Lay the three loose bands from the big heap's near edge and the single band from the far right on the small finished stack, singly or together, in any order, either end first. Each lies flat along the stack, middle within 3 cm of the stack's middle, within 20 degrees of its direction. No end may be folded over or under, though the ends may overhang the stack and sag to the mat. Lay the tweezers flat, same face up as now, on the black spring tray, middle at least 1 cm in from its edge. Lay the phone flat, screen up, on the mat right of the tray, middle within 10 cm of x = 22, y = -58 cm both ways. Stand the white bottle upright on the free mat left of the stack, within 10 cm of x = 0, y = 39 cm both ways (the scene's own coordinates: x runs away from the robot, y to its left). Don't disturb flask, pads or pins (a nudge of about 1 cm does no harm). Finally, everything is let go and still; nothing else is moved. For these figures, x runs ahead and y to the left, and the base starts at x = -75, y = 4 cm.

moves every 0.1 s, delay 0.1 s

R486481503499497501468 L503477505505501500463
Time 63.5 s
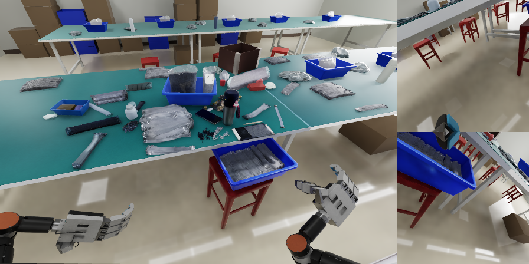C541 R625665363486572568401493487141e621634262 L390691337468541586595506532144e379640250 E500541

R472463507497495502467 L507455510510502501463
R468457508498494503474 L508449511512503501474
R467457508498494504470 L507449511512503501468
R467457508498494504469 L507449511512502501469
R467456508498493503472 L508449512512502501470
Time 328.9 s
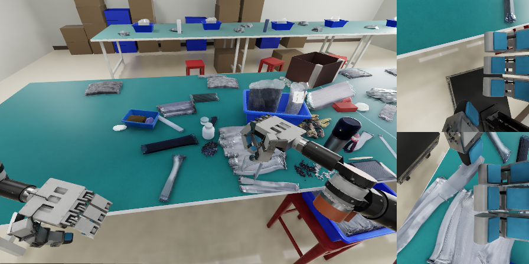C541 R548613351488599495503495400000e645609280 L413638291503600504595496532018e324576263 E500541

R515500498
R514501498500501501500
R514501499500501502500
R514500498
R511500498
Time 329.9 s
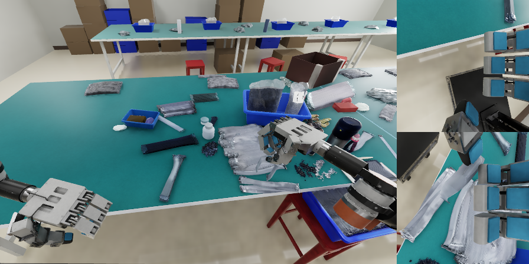C541 R562613350484599495499495400000e655610270 L413638291503600504595496532018e324576263 E500541

R514501499
R514501499500501501500
R509501499
R509502499500501501500
R512501498
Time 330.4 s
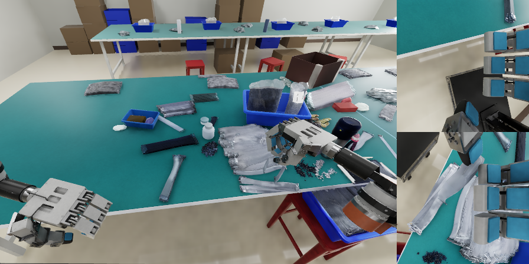C541 R568614349482598496498495400000e659610265 L413638291503600504595496532018e324576263 E500541

R514502498499502501500
R513501499
R512501499500501501500
R511501499
R510502498
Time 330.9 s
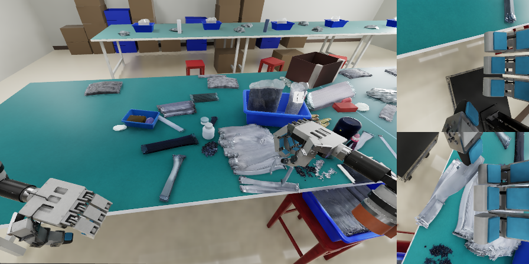C541 R575614348480598496496495400000e662610260 L413638291503600504595496532018e324576263 E500541

R505501499
R505501500500501501500
R507501499
R507502499
R506501499
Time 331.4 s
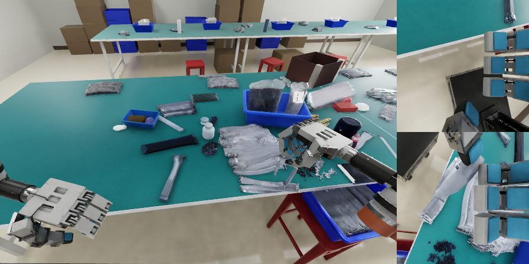C541 R578614348479598496495495400000e664610257 L413638291503600504595496532018e324576263 E500541

R506501499500501501500
R505501500
R504501500e506496497
R504501499e506495498
R505501500
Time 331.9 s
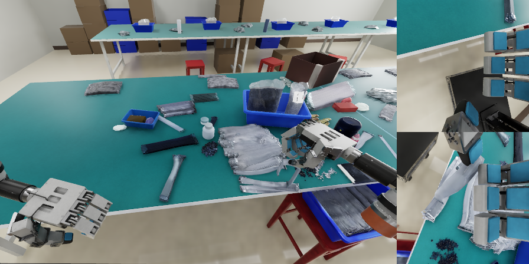C541 R581614348478597496494495400000e666610255 L413638291503600504595496532018e324576263 E500541

R504501500
R503501500
R503501499
R502500500
R502500500500501501500
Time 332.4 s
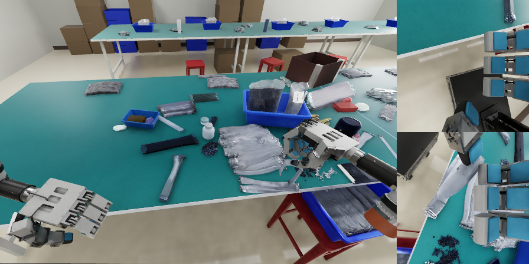C541 R583614347478598496494495400000e667609254 L413638291503600504595496532018e324576263 E500541

R502501500
R502501499
R502501499e505496499
R503501500
R504501501
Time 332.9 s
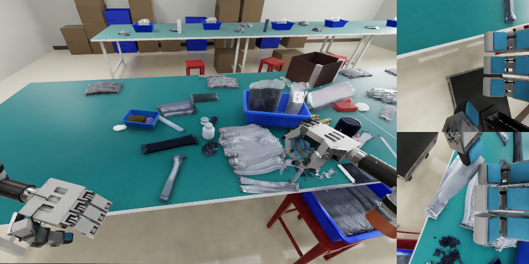C541 R584614347477597496494494400000e668609253 L413638291503600504595496532018e324576263 E500541

R502500500
R502500500
R503501500
R502501500
hold
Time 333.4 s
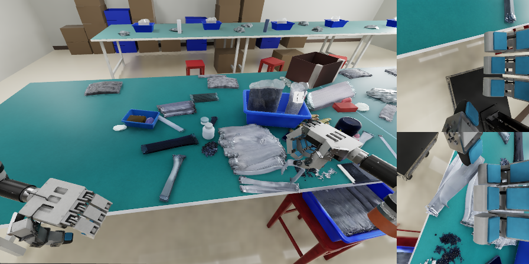C541 R585615347477597496494495400000e668608252 L413638291503600504595496532018e324576263 E500541

hold
hold
hold
hold
hold
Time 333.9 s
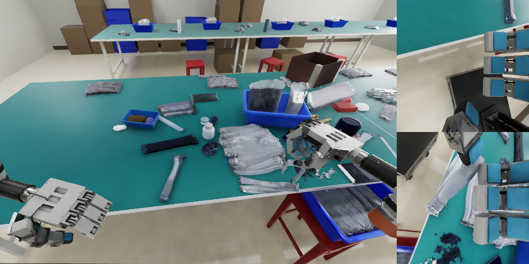C541 R585615347477597496494495400000e669608252 L413638291503600504595496532018e324576263 E500541

hold
hold
hold
hold
hold
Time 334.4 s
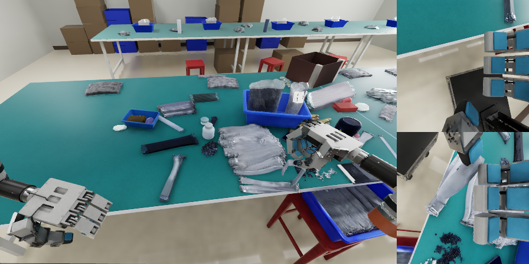C541 R585615347477597496494495400000e669608252 L413638291503600504595496532018e324576263 E500541

hold
hold
hold
hold
hold
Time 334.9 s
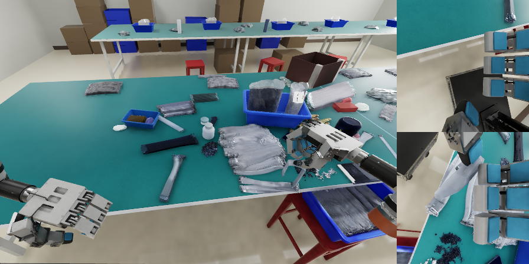C541 R585615347477597496494495400000e669608252 L413638291503600504595496532018e324576263 E500541

hold
hold
hold
hold
hold
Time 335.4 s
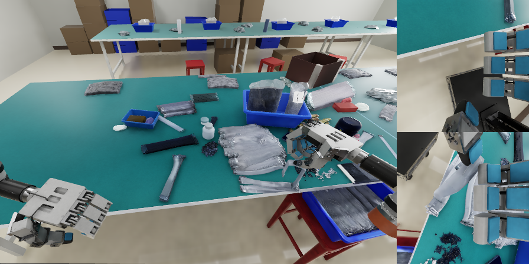C541 R585615347477597496494495400000e669608252 L413638291503600504595496532018e324576263 E500541

hold
hold
hold
hold
hold
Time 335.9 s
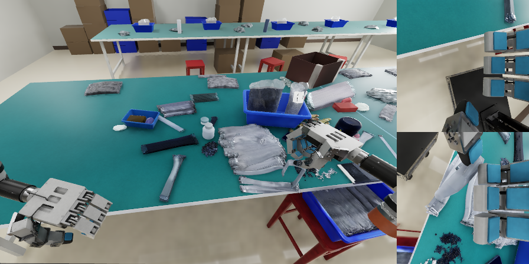C541 R585615347477597496494495400000e669608252 L413638291503600504595496532018e324576263 E500541

hold
hold
hold
hold
hold
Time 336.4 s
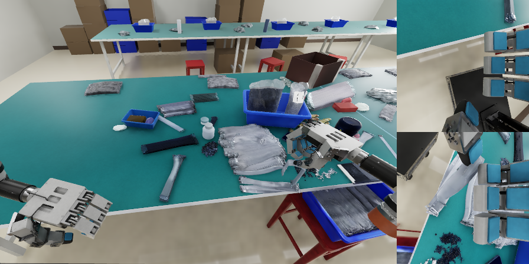C541 R585615347477597496494495400000e668608252 L413638291503600504595496532018e324576263 E500541

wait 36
R497506500
R494511501
R491510502
R489508502
R488508502
R489507502
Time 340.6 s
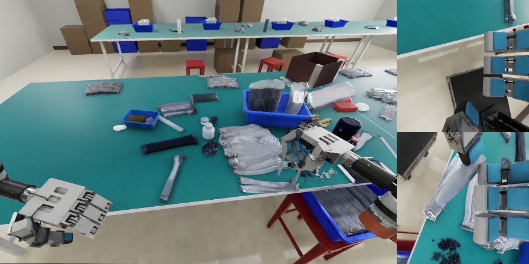C541 R581619348477597496494495400000e664612253 L413638291503600504595496532018e324576263 E500541

R489507502
R488507502
R487507503
R487507503
R488507503
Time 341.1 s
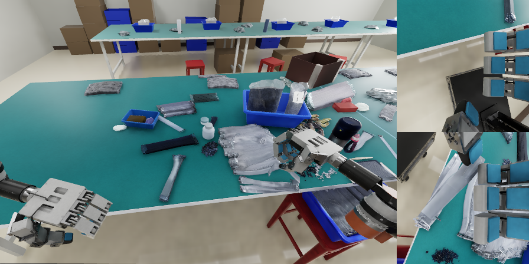C541 R575622350477597496494495400000e659616255 L413638291503600504595496532018e324576263 E500541

R492504501
R493506501
R492509503
R491510503
R491510503
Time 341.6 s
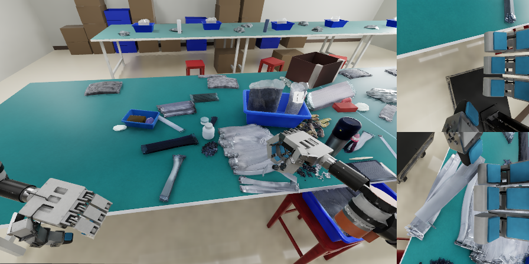C541 R570626351477597496494495400000e654619256 L413638291503600504595496532018e324576263 E500541

R491509502
R493506501
R495506502
R495507502
R495507501
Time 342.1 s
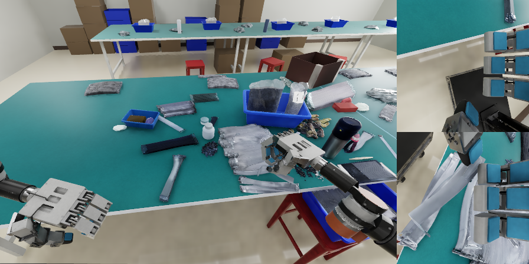C541 R566630352477597496494495400000e648623256 L413638291503600504595496532018e324576263 E500541

R496507501
R496506501
R496505501
R497505501
R497504501
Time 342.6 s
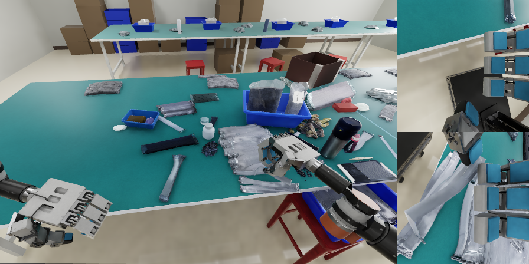C541 R564633353477597496494495400000e645625255 L413638291503600504595496532018e324576263 E500541

R497504501
R498503501
R499502500
R499503500
R498503501
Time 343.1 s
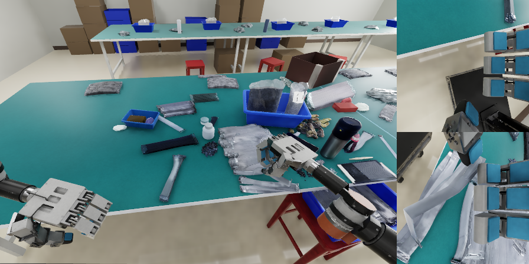C541 R563634353477597496494495400000e643626254 L413638291503600504595496532018e324576263 E500541

R498503501
R499503500
R499503500
R499502501
R499502501
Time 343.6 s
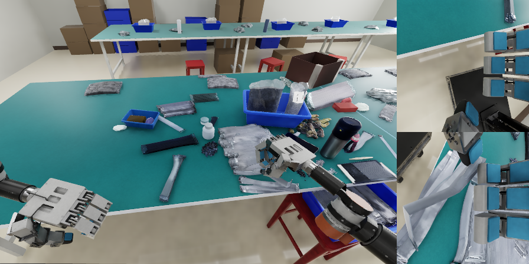C541 R563635353477597496494495400000e641627254 L413638291503600504595496532018e324576263 E500541

R499502500
R499503500
R499503500
R498502500
R498502501
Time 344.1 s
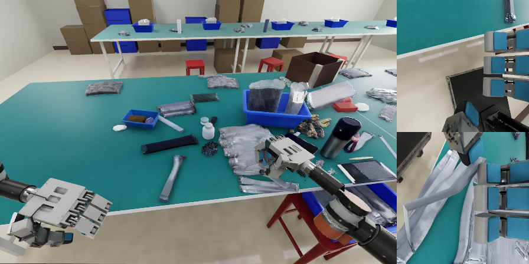C541 R562636353477597496494495400000e640627254 L413638291503600504595496532018e324576263 E500541

R499503501
hold
hold
hold
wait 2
R497497500
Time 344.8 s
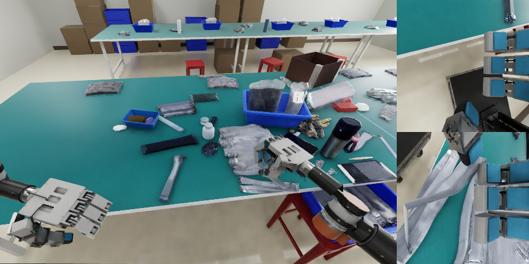C541 R562637354477597496494495400000e639628254 L413638291503600504595496532018e324576263 E500541

R495493501
R493491501
R491491501
R491492501
R491493501
